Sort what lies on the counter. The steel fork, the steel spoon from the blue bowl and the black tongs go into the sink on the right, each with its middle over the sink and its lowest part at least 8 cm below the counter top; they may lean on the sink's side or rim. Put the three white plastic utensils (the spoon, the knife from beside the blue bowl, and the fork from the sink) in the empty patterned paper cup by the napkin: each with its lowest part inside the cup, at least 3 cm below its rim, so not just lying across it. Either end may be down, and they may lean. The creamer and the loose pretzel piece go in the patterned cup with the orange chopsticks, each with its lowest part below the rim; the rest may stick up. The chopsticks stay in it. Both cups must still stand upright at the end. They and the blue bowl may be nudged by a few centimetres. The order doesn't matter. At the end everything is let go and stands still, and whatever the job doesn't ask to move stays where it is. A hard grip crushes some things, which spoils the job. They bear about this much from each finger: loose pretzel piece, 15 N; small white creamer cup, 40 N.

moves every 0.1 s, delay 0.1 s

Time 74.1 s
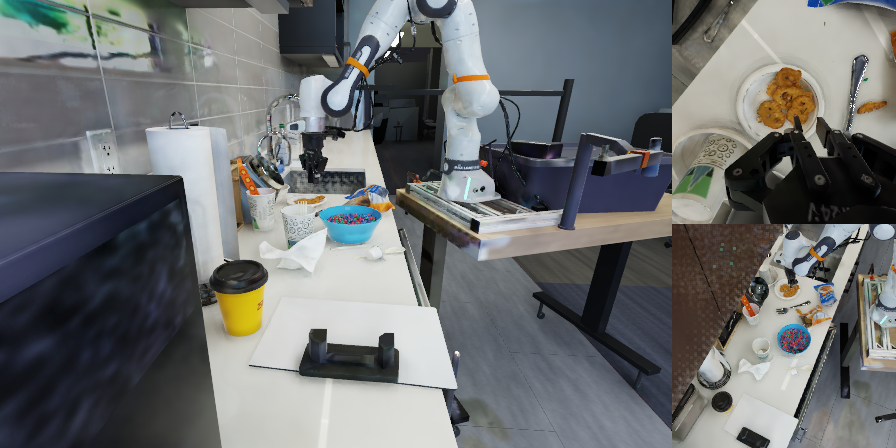C520 R481577560500600498566499425026e571436562

R510495456
R511497457
R510498471
R513503476
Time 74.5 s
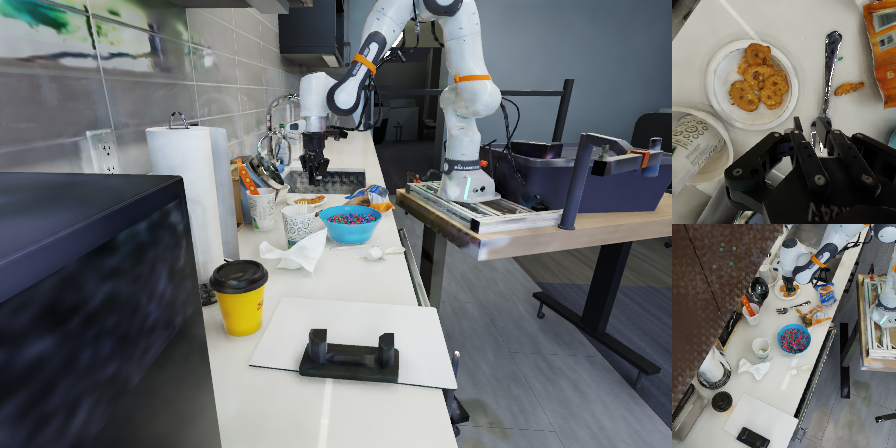C520 R483576548500600498566498425026e572435559

R515506480
R516508481
R512507486
R507509490
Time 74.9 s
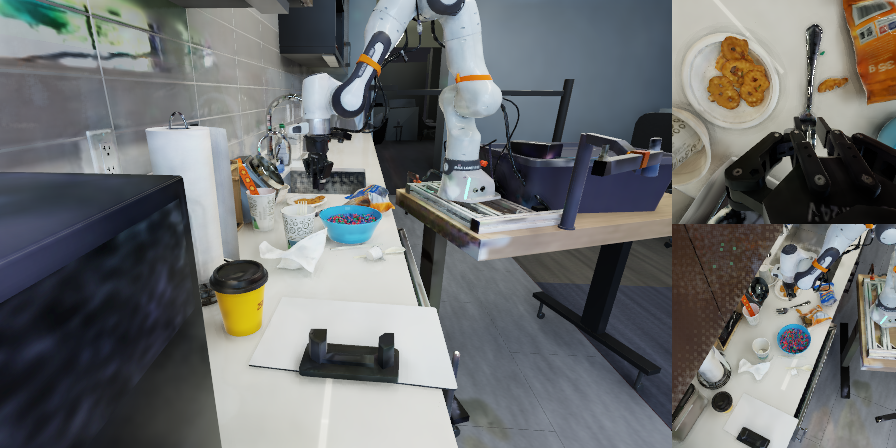C520 R487577540502600498566497425026e573435557

R504511495502501503500
R502513497502501503500
R501515497502501503500
R499516496502501503500
